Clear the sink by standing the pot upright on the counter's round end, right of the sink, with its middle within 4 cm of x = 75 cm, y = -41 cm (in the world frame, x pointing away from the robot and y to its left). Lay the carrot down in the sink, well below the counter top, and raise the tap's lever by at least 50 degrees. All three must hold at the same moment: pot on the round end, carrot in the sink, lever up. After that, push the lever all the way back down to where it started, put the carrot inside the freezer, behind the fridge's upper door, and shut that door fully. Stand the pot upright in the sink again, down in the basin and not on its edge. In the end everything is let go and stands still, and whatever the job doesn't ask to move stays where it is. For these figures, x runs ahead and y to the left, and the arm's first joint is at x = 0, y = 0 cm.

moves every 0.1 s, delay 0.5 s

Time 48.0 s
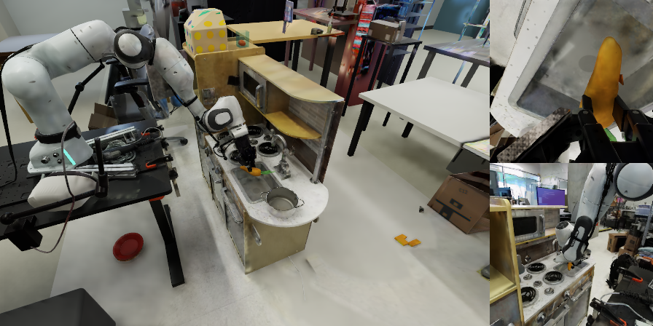C539 R507690465531587462558514580028e397561482

R509509482502506498490
R505504481502506499529
R503504479502507499529
R501504478502507499529
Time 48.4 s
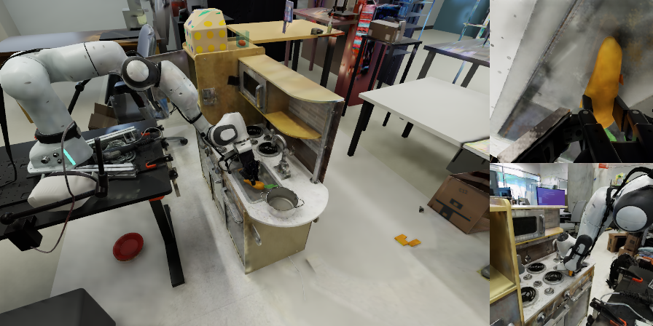C539 R511706461531587461558515580028e399577476

R501504477502507499521
R502502480502505499511
R502499486501503499500
R502498495
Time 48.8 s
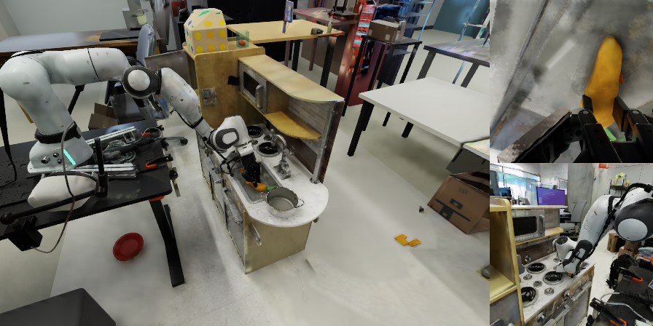C539 R513707462532586462558514580035e399583474

R500498502
R499499505
R499499504
R499498501
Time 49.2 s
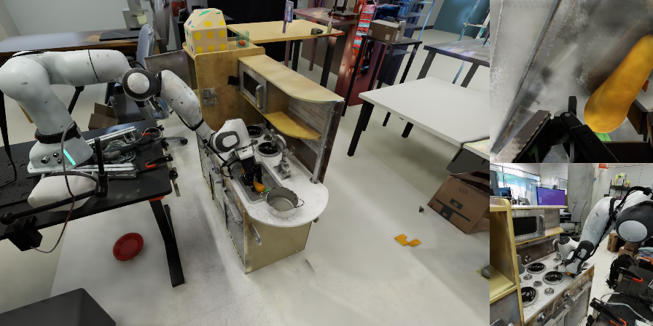C539 R513708456531587461563513577057e399584471

hold
R499498498
R499485499500501500500
R498472501501503500500
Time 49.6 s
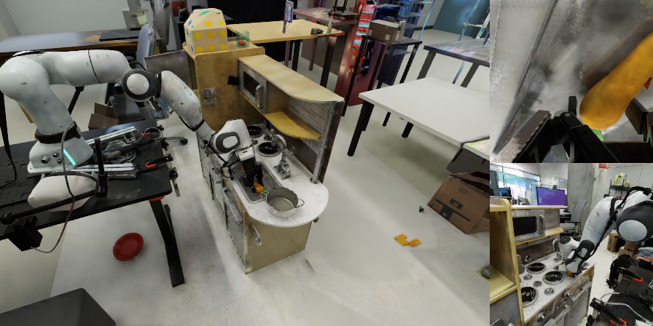C539 R513708457531587462563512577057e399584471

R492468510504511499500
R485469519508519499500
R476476528511526499500
R469483533514530500500
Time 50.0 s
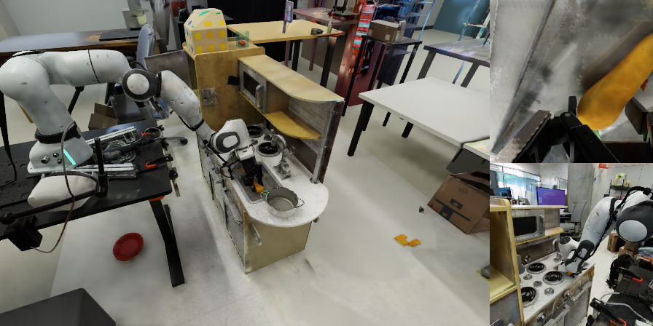C539 R514708457531587461563512577057e399583471

R473490525510523502500
R479494513506514503500
R485497503503508503500
R488499497502505503500
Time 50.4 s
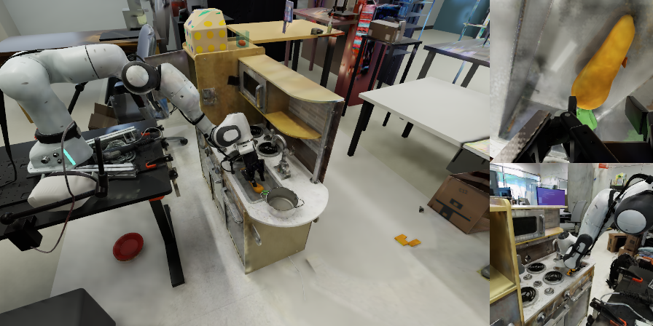C539 R514700461530588462573505568057e400577474

R490500497502504503500
R491499498502503503500
R493498500502502502500
R495497501
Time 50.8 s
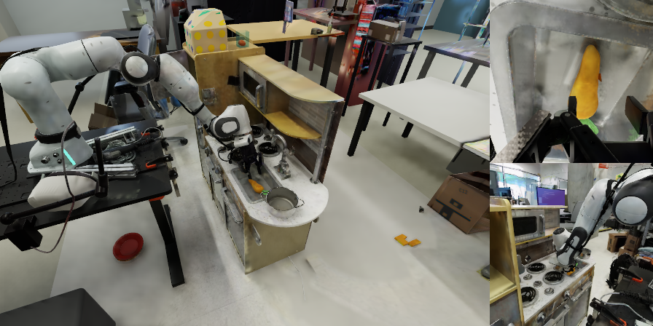C539 R510698468525590464583499556057e399572478

R497498501
hold
hold
hold
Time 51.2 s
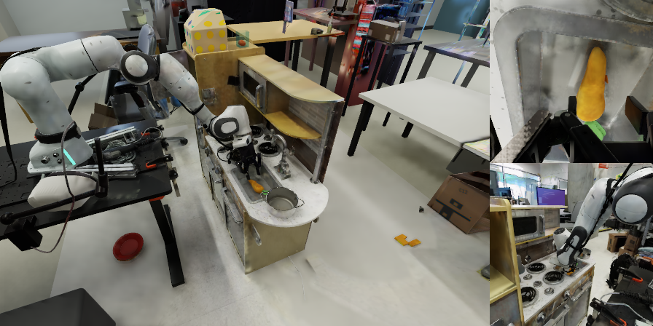C539 R508698467522591465585500553057e399571479

hold
hold
hold
hold
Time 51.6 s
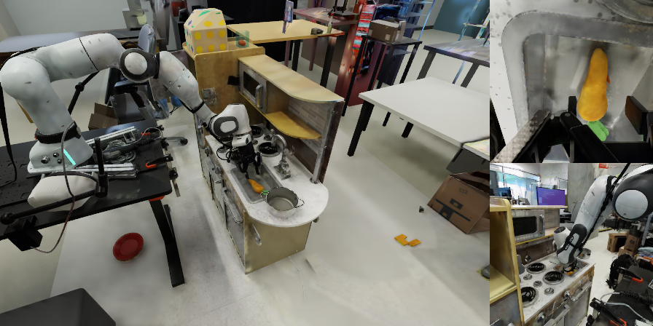C539 R507697467521591465586500552057e399569479

R502513501500503500492
R502525501500507500492
R504533501500506499494
R507539501500505498500
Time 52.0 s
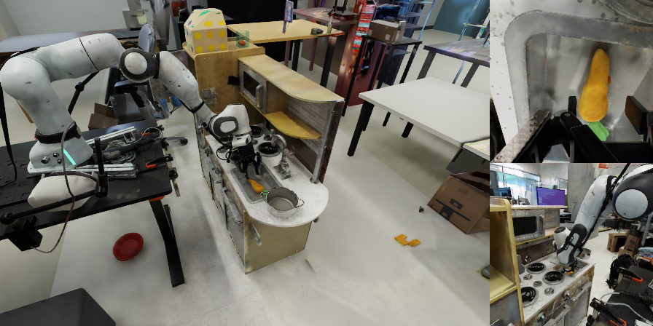C539 R507697467521591465585500553057e399569479

R509536500500503497500
R510530500500502497500
R510519501500502497500
R510511502500502497500
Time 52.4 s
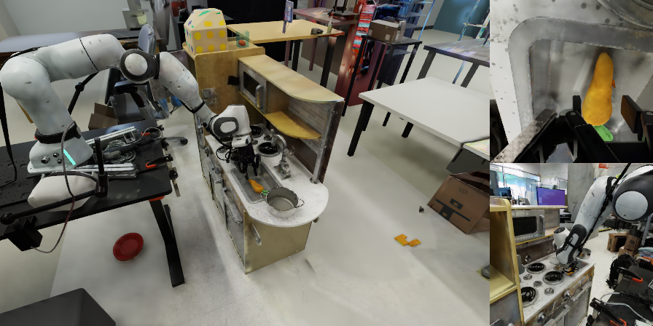C539 R505700467518592465587502550048e399572478

R510506502500502497460
R509504502500502497460
R507505501500502497460
R506506500500502497465
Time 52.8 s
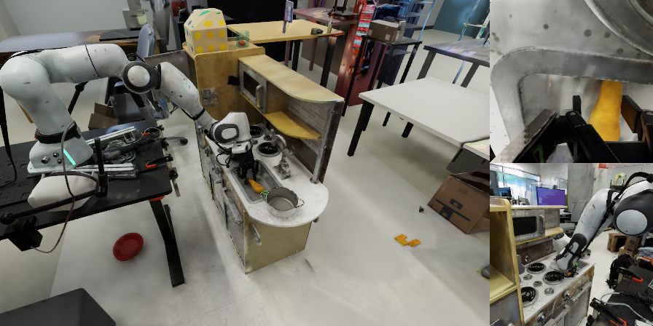C539 R505708467517592464587503549048e398580476

R506505500500502497475
R506503500500501498483
R504502500499500498483
R503501500499500499483
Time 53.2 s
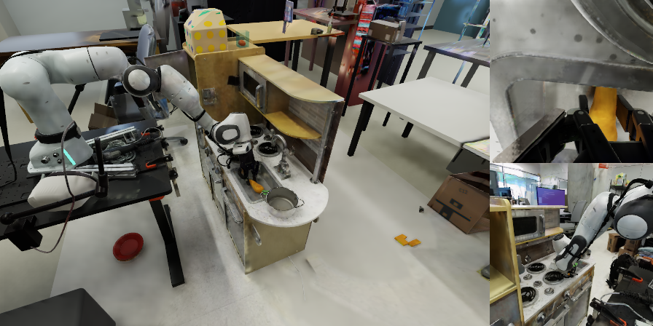C539 R506709468518592464587502549025e398582475

hold
hold
hold
hold
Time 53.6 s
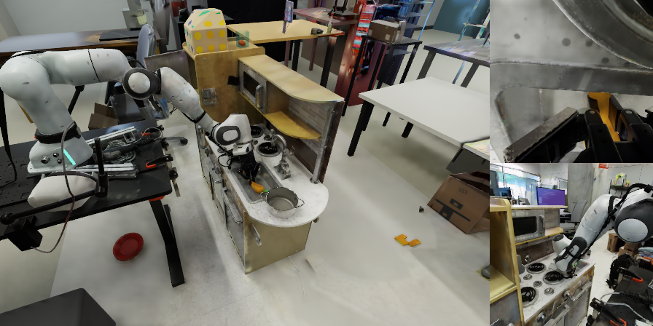C539 R507710468518592465588500547017e398584474

R499477499
R499453499
R499438497498495501490
R498429496496491502490
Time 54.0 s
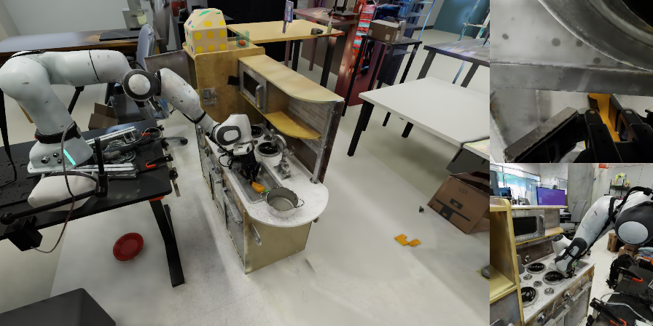C539 R508710468519592464588500547017e398585474

R495437493493484504490
R492450490491478505490
R491464486489472507490
R492474484488469507490
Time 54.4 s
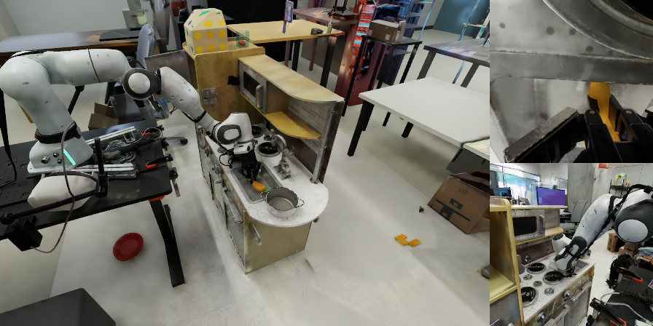C539 R510704467520591464588499547017e399581475

R494480483487466508490
R496482484486464508490
R498483484486463508490
R499484485486462508490
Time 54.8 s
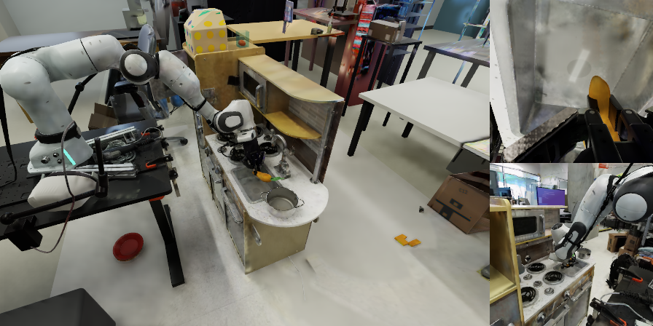C539 R513690465524589460579506561017e399569477

R500485485485461509490
R500485485485461509490
R500486485486461509490
R501486484486461509490
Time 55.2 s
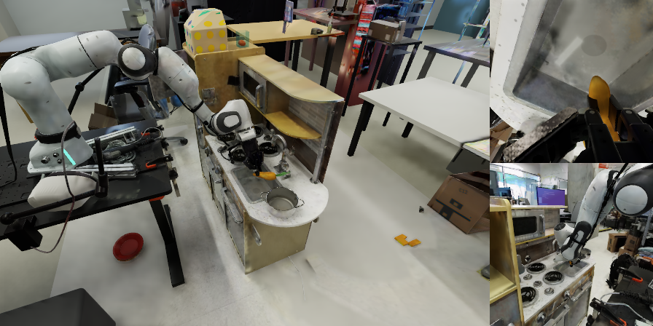C539 R515687459532584457555521581017e400566477

R501487484486461509490
R501487485486461509490
R501488486486461509490
R502489487486461509490
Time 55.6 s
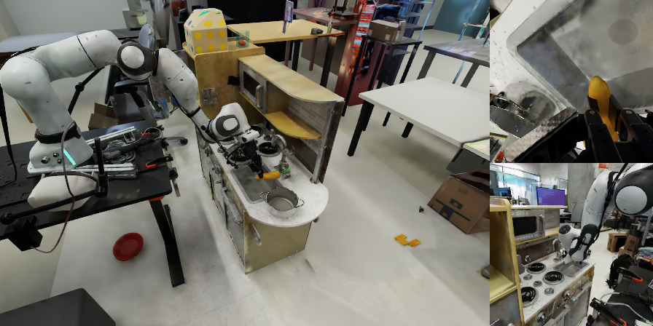C539 R518686454542580457521538590017e400565476

R499491493490471507490
R496492498495482504490
R495493505498490503490
R494493509500493502490
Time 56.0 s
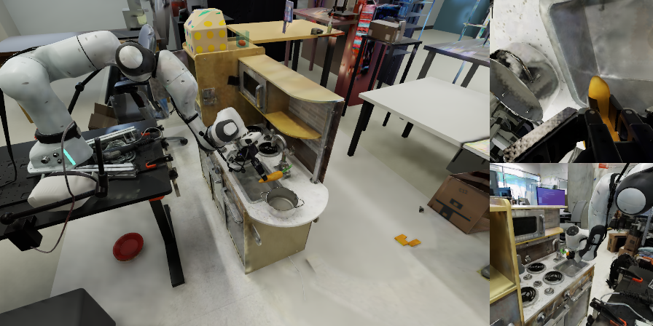C539 R521685448551577462485552584017e402565472

R494494509500494502490
R494494509501495501490
R493494506501497501490
R492495502
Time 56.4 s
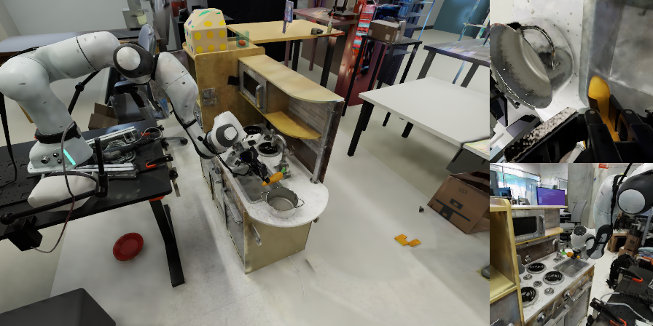C539 R522684443555576466466558574017e403565468

R493495499
R495495497
R497497498
R498499498
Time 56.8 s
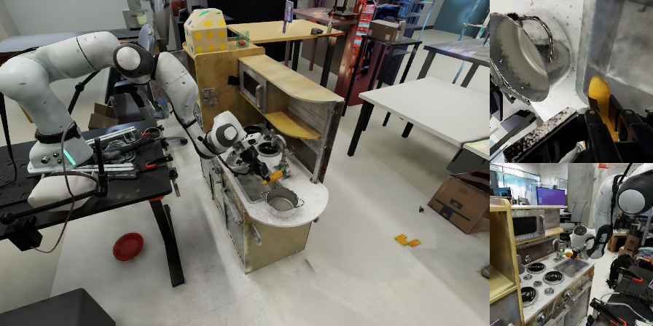C539 R522684446556577468463557573017e403564468

hold
hold
hold
R502501501
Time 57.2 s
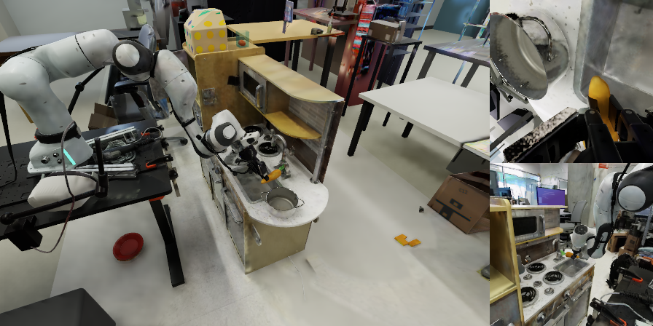C539 R521682446555577469462557573017e402562469

R502501501
R502501501
R502501500
R502501500
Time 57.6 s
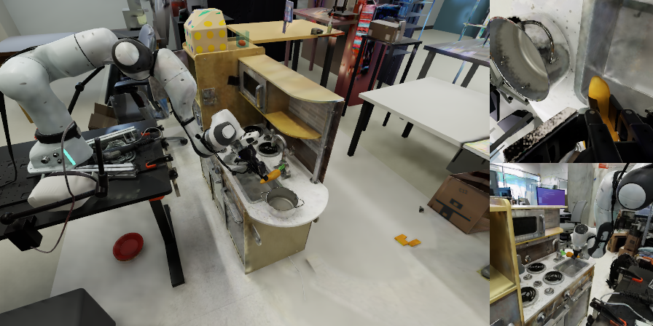C539 R520682446555577468462557573017e402561469

R502501500
R502501500
R502501500
R502501500
R502501500
R510497504
R517494507
R522490509
R524489509
R524490509
R524490509
R525494510
R526498511
R520502508
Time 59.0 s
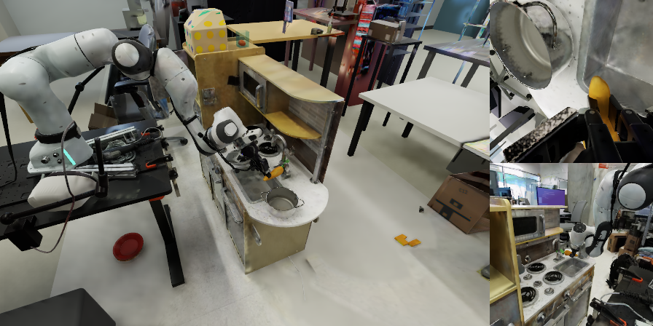C539 R525679449557576469462557573017e403562468

R518508507
R515511506
R514512506
R512510505
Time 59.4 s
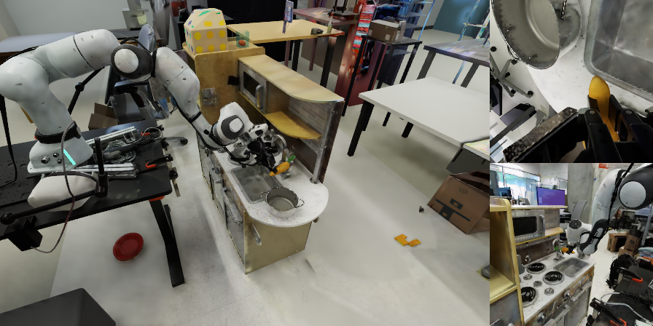C539 R532675452557576469462558572017e403564464

R511510504
R510509503
R509510503
R509510503
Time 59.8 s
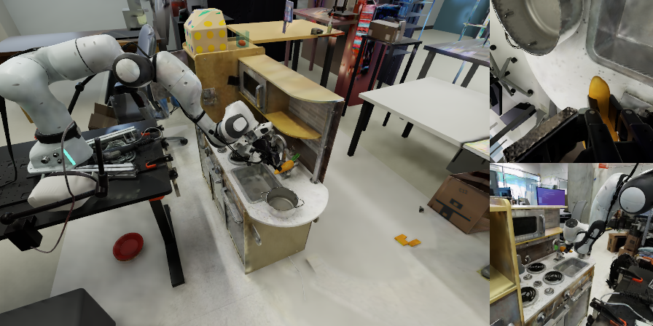C539 R536676454556576468462558572017e404569462

R508510503
R506508502
R503507501
R501506499
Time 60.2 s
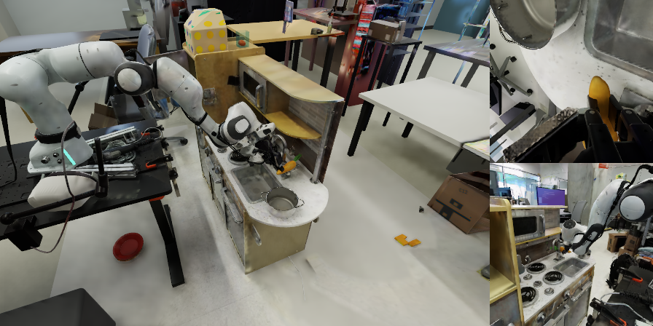C539 R539678455557576468463558572017e404575460

R499506498
R498506498500501503490
R498506498500501503490
R498506499
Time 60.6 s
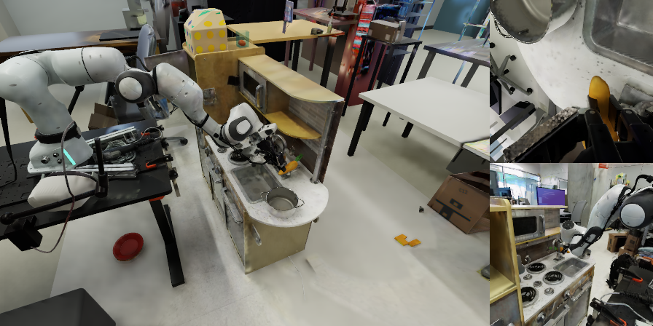C539 R541679456557576469463558572017e403579459

R498505499
R498504499
R499503500
R499502500
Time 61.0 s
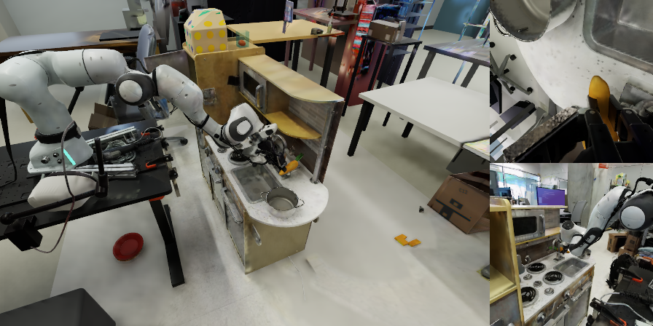C539 R541679456557576468463558573017e403581458

hold
hold
hold
hold
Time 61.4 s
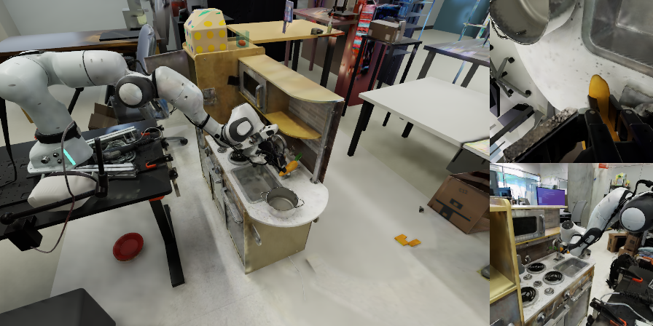C539 R541680455556577468462557573017e403582458

hold
R494485497501500501490
R489470494
R471464490509502502490
R467464491510503502490
R444462489517506503490
R423462492523507504490
R405462495528508506490
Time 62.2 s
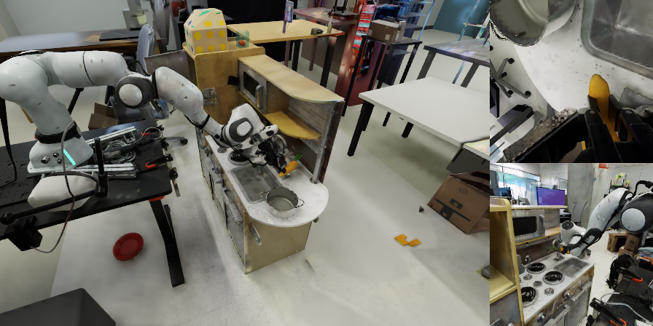C539 R541680455555577468462557573017e403579458

R392463506527506507490
R381469518524503509490
R376474538520498509490
R381471553516495508490
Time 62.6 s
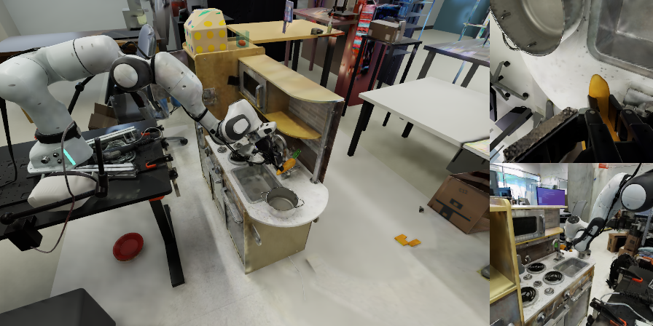C539 R535672451554581476464548580017e404561456

R390465563513492505490
R396462566510491504490
R400462567508491503490
R402462564507491502490
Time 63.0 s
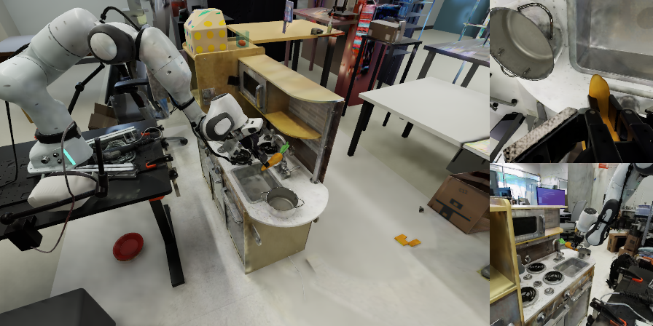C539 R513665452550586493464527589017e400538452

R404462561507492502490
R406462559507492502490
R408462557508493502490
R409462556508492501490
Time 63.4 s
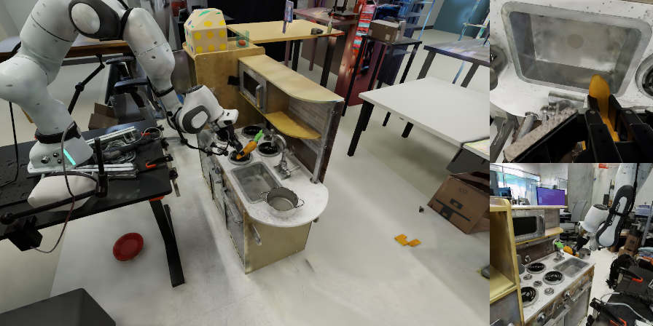C539 R488660472546589507453517586017e393523457

R409463555508492501490
R410464555508491501490e447460507
R410464554507491501490e448462502
R411463554507490501490
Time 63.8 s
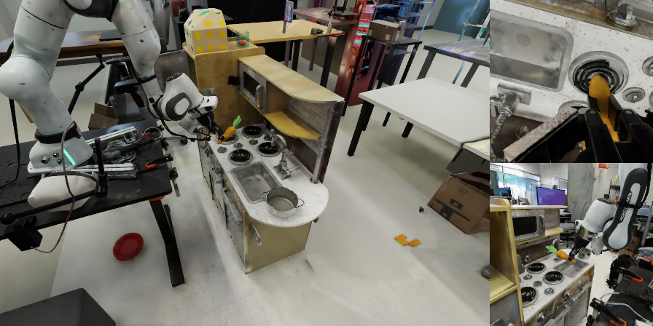C539 R465654493542589516441513580016e382512468

R411463554507490501490
R412463553508489501490
R421466553508490501490
R431470552508491500490
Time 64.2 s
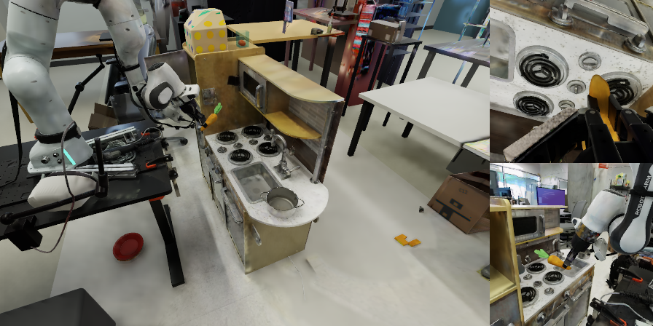C539 R444648513539589525433509574016e371504476

R450475553508493499490
R464480554508494498490
R484486557509495498490
R502491560509497497490
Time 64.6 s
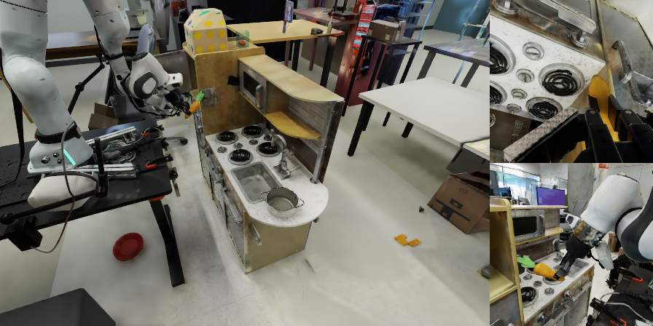C539 R421642533533588534424504565016e360498479

R521499563509499496490
R533507567510500496490
R539512570510500496490
R543514573511500496490
